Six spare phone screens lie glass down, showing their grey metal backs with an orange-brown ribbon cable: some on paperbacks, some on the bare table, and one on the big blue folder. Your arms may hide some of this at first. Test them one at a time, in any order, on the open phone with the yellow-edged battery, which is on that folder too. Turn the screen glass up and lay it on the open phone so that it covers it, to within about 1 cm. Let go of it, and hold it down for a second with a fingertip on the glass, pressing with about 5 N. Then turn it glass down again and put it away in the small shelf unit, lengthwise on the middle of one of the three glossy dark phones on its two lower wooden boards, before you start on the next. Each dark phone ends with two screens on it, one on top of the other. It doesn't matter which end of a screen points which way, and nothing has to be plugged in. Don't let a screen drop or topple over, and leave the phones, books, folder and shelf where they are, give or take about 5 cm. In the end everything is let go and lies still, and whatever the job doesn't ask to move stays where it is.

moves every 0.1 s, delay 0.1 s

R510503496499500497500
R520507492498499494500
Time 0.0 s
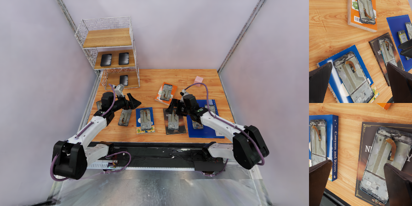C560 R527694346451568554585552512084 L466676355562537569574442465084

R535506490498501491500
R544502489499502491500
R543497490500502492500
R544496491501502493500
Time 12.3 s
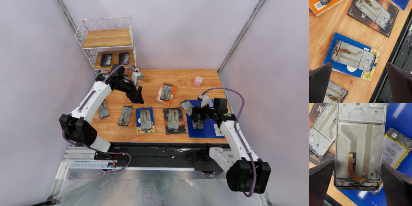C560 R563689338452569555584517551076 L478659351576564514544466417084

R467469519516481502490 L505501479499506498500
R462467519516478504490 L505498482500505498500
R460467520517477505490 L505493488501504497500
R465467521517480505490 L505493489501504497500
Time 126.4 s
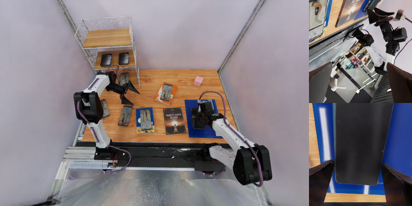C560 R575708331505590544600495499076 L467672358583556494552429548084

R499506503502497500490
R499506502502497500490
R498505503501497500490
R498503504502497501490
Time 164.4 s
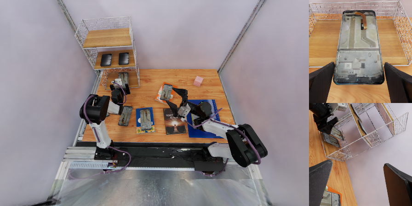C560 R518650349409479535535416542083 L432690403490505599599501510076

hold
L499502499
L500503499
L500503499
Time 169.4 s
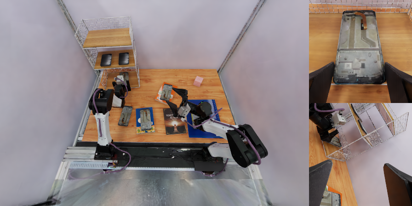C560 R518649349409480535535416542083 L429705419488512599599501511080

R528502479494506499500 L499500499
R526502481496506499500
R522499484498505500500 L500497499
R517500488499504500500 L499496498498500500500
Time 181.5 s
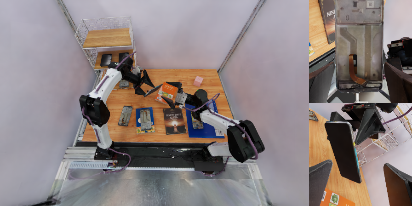C560 R510645356405487528529427563083 L491656363578563501561423518076

L502456478485500480490
L501458479486500481490
L500461480487500483490
L499465480487500484490
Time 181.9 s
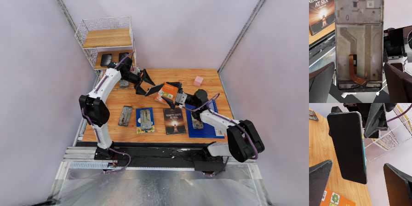C560 R510645356405487528529428563083 L493651361584554496553419526076

L499467479487500484490
L499468478488500485490
L498469479491500486490
L497469480493500488490
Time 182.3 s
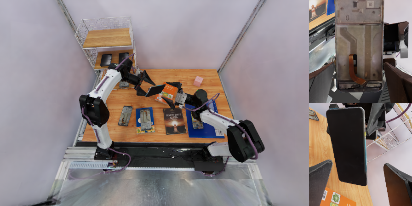C560 R510646356405488529528428563083 L494650359588547491547419535076

L496470482496500489490
L496471485497500490490
L496473486497500491490
L496473487497501491490
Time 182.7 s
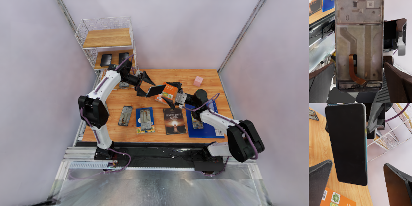C560 R510646356405488529528428563083 L494648358589545491545419538076

L495474486497501491490
L496476487498501492490
L496481489498501494490
L498489493497501496490
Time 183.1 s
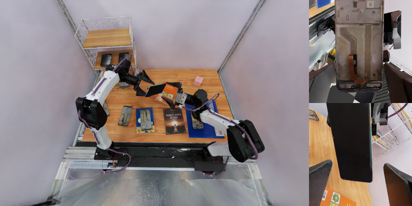C560 R510646356405488529528428563083 L493644356591541491541417538076

L500498497497501498490
L501503500497500500490
L501505502
L500505503
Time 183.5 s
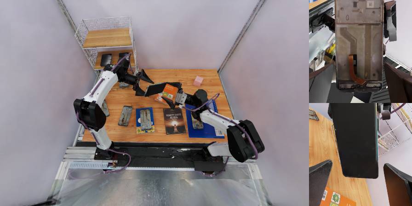C560 R510646356405488529528428563083 L493640354592537490538416539076

L500505503
L500505503
L500505503
L500504503
L500504503
L501504502
L501504502
L500502501
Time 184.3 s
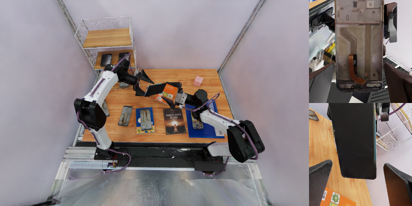C560 R510646356405488528528428563083 L493641354592537490538417540076

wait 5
R498500502
R497500504
R494501508
R491502511
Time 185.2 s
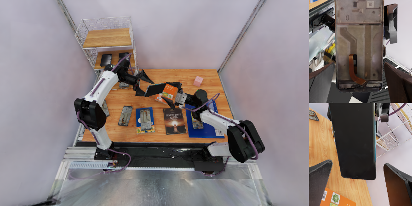C560 R510646356405488528528428563083 L493641354592538490538417540076

R489502514
R488498516
R490493514504501501500
R492491512505502502500
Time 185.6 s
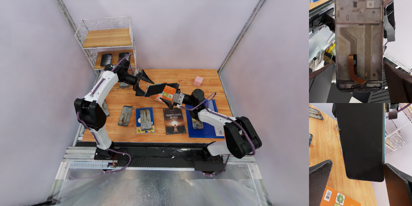C560 R507650357404490527526429566083 L493642354592538490539417540076

R495491510507504503500
R496490511509505503500
R497491512514508504500
R498494513518510504500
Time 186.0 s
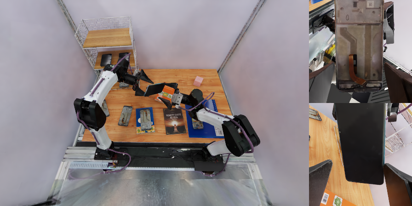C560 R506649357404489526526428564083 L492642355592538491539417540076

R499499513518511504500
R501503512517512504500
R503501511515511504500
R504500509513510503500
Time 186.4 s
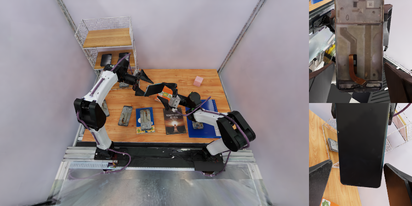C560 R504650358406482530531419550083 L492642355592538491539417540076

R504500508509507502500
R504500507505506502500
R503499507503505502500
R503501507501504502500
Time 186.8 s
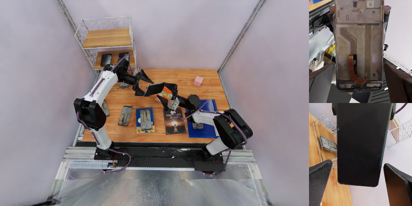C560 R504650359408478532534416541083 L492642355592538491539417540076

R502502507501504501500
R502503507500503501500
R502503507500503501500
R501501505
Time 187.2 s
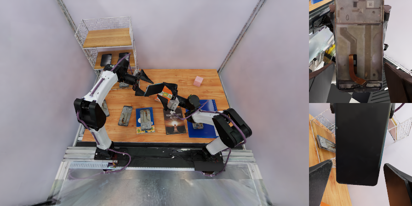C560 R505650360408478534535416540083 L492642355592538491539417540076

R501499503
R501497501
R500498500
hold
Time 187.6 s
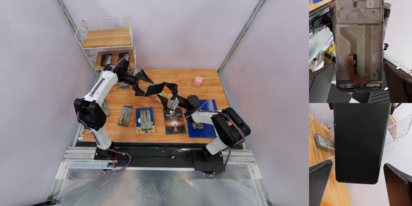C560 R505650361409477535537416539083 L492642355592538491539417540076

hold
R499499501
hold
R498499502
R497499502
R498499502
R498498502
R498497502
R498497502
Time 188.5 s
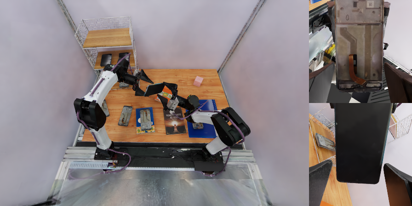C560 R505651361409477535537416540083 L492642355592538491538417540076

R498497502
R498497502
R498497501
hold
hold
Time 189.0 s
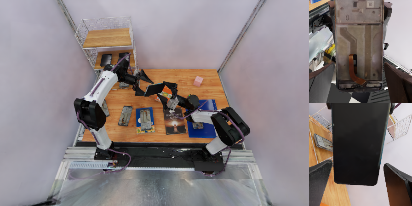C560 R505650361409476535537416539083 L493642355592538491538417540076

hold
hold
R500501500499500499477
R500501500499500499477
R500501500500500500483
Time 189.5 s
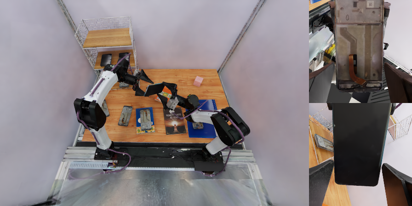C560 R504650361409477535537416539078 L493642355592538491538417540076

R501500500500500500486
R501500500500500500486
R501500500500500500486
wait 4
L500501500500500500514
L500501500500500500509
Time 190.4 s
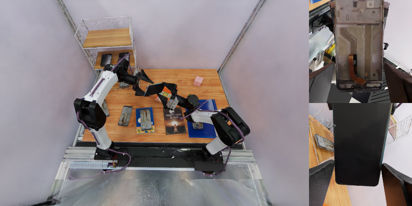C560 R504650361409477535537416539076 L493641355592538491538417540076

L500501500500500500508
R501498500 L499501501
R501497499 L496501504
R501496499 L493500507
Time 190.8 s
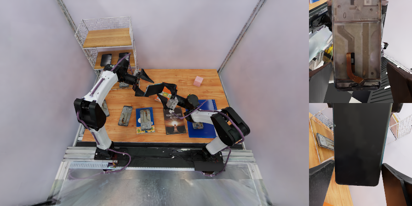C560 R504651361409478535536416541076 L493641355592537491538417540084

R506501496499501500490 L488501511
R511505493496502500490 L483501515
R515511491491505500490 L475512516502499504500
R518515489486508500490 L468522516503498508500
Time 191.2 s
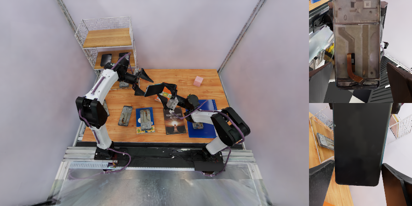C560 R505652361409479536536416541076 L491642357592538490539416539084

R514513492488508501490 L473521511503499508500
R515513497487511501490 L473529503502499510500
R513517498485512501490 L473535498502500511500
R515520496483513501490 L469542495502499513500
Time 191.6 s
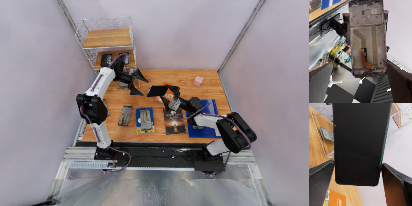C560 R509654359412482544539420546076 L484647360591541492541417538084

R512515496486511501490 L474536494501499512500
R515516497485512501490 L471535495502498512500
R517520497483514501490 L470534495503498512500
R516522495483514501490 L472531495503498511500
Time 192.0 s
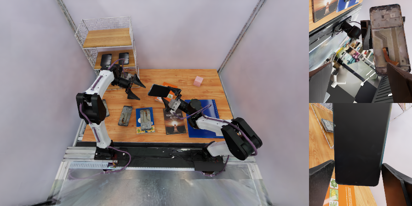C560 R512656359417487555545427551076 L478659359588547491547421541084

R519525493481516501490 L475523496503498509500
R522527492479518501490 L481514497503498507500
R526531490476519501490 L486507497504499506500
R528531488475520501490 L489503497503499505500
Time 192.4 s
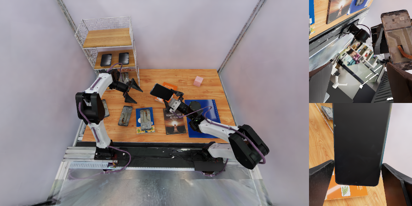C560 R517660357426496567553435555076 L473667358585551491550425543084

R528533487474521501490 L491499498504500505500
R528536486474521501490 L492498498504500504500
R528538485474521500490 L491498498504499504500
R529537485474521500490 L492498498503499504500
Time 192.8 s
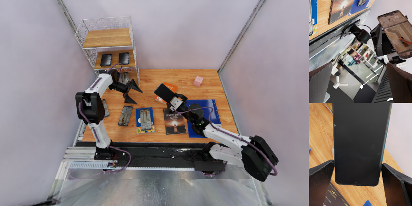C560 R523665353438509578564448557076 L472668358585552491550425543084

R528534484475521501490 L493497498503499504500
R527528484476520502490 L495498499502500503500
R526522485478520502490 L498500499
R524515486479520503490 L499502499
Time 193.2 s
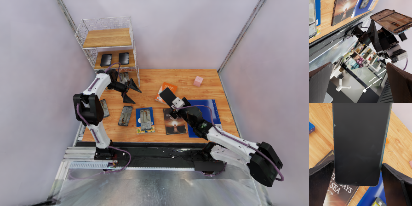C560 R529674349451527583572460556076 L471666357584555494552425540084

R523512486480520504490
R522512485480520504490
R523514484480520503490
R523514484480520503490
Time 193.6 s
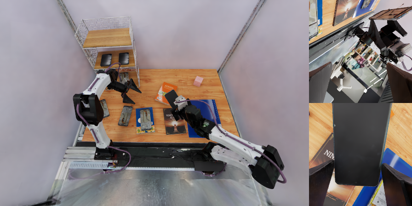C560 R536679346465543583582472549076 L470667357583556493553425540084

R522513484480520503490
R522514484480520503490
R524515484479521502490
R525517484479521501490
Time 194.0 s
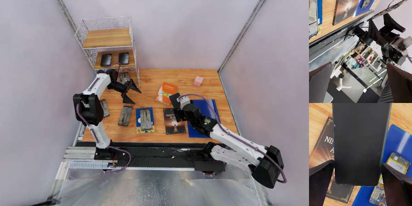C560 R542683341478560577591484538076 L470667357583556493553426541084

R526517484479521500490
R524516483479521500490
R523516483479520501490
R522515482479519501490
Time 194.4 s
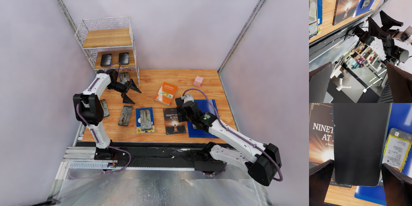C560 R549688337492574567597491522076 L470667357583556493553426541084

R518515487482517503490
R515513492484515503490
R509514495489511503490
R505513497493507502490
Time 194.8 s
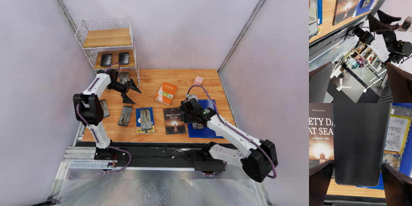C560 R555692335502584554600494505076 L470667357583556493553426541084

R502512497496504502490
R501512497497502501490
R502514496496502500490
R503516494496501499490
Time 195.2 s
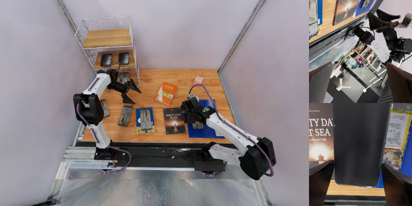C560 R556694335503586551600496501076 L470667357583556493553426541084

R504518492495501499490
R505518491496500498490
R504515492496500499490
R503512494497500499490
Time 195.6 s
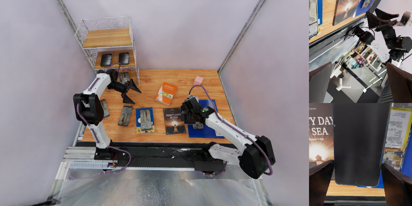C560 R556696335504587550600495500076 L470667357583556493553426541084

R502510495
R502509495
R502509495
R503509495497500499490
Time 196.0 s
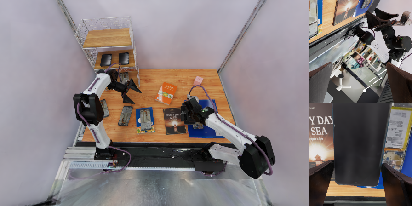C560 R556697334504587550600495500076 L470667357583556493553426541084

R503509495
R502506496
R501503498
hold
